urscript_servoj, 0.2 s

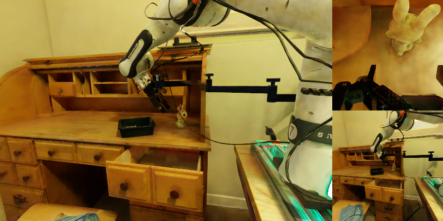R joints -27 56 -12 -65 -12 91 -32, 457 -436 89, -61 -1 -79, 0 100 -2, 83. Camera 233 402 266, 26 -95 -20, -97 -26 -3
servoj([-0.4788, 0.9832, -0.2078, -1.1298, -0.2097, 1.5835, -0.5638])
rq_move(0)

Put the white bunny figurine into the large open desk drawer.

servoj([-0.4815, 0.9958, -0.2112, -1.0989, -0.2173, 1.5592, -0.5797])
